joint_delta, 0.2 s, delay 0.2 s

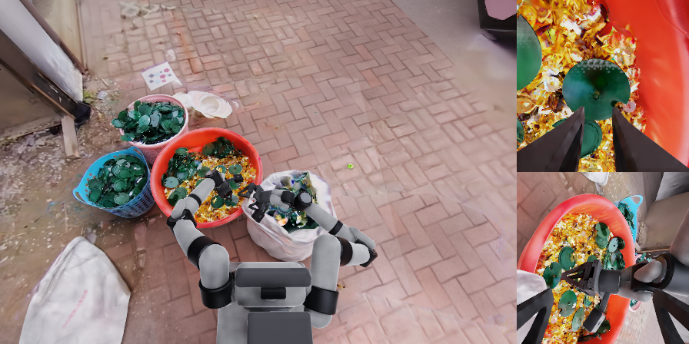R joints -14 45 -37 -132 -37 -22 -47, 363 71 664, 15 83 -54, 31 48 82, 89. L joints -46 31 -57 -67 6 36 -66, 474 160 460, -20 -28 -94, -91 -30 28, 24. Camera -86 42 1755, 47 -3 -88, -5 -100 1

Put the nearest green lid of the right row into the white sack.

R685350511513660727743501 L500500500500500500500501
